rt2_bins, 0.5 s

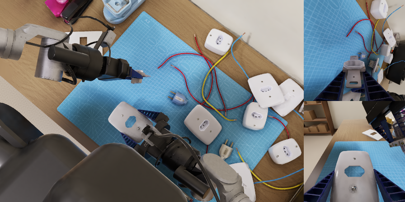R 207 107 71, -6 94 -34, 100 6 -1, 84. L 320 183 99, 47 -53 -71, 37 -61 70, 37. Camera 152 -17 1127, 14 11 -98, 64 -77 0

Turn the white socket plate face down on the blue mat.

0 126 138 115 118 125 122 86 129 128 128 92 183 190 207
